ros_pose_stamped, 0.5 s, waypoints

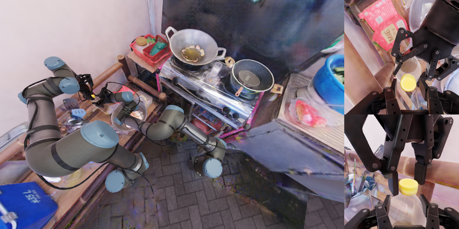R 587 513 207, 16 95 -26, 99 -16 1, 62. L 590 510 252, 0 0 -100, -94 -35 0, 48. Camera 85 -8 984, 38 -9 -92, -11 -99 5
right_pose: {position: {x: 0.5870, y: 0.5128, z: 0.2071}, orientation: {x: -0.604, y: -0.514, z: -0.466, w: 0.391}}
right_gripper: {position: 0.0618}
left_pose: {position: {x: 0.5898, y: 0.5103, z: 0.2519}, orientation: {x: -0.820, y: 0.572, z: 0.000, w: 0.001}}
left_gripper: {position: 0.0479}

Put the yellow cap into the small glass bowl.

right_pose: {position: {x: 0.5870, y: 0.5128, z: 0.2071}, orientation: {x: -0.605, y: -0.515, z: -0.466, w: 0.391}}
right_gripper: {position: 0.0217}
left_pose: {position: {x: 0.5903, y: 0.5107, z: 0.2504}, orientation: {x: -0.821, y: 0.571, z: 0.000, w: 0.000}}
left_gripper: {position: 0.0082}
